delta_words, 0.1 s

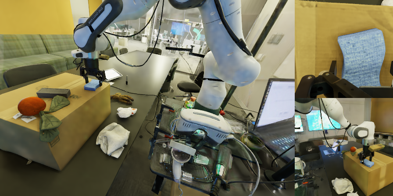R -285 350 651, 1 100 1, 98 -1 -19, 85. Camera 625, 8 52 85, 99 -15 0

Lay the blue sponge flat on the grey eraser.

R left 3 down 2 tipaway 0 close 1
